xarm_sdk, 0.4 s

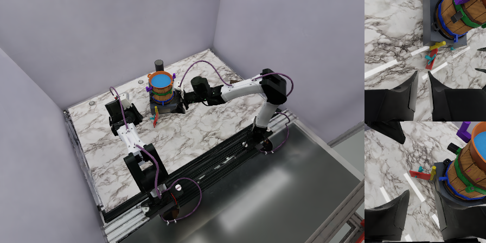R 341 40 164, 52 79 -32, 85 -52 7, 54. L 382 215 151, 63 -53 -56, -37 -85 38, 19. Camera -183 311 940, 45 -29 -85, -54 -84 0
right.set_servo_cartesian([340.6, 40.4, 164.0, 167.7, -70.6, 69.9])
right.set_gripper_position(546)
left.set_servo_cartesian([382.2, 215.0, 151.2, 145.9, -47.0, 2.7])
left.set_gripper_position(198)

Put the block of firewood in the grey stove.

right.set_servo_cartesian([347.0, -23.4, 156.6, 164.8, -56.3, 66.9])
right.set_gripper_position(553)
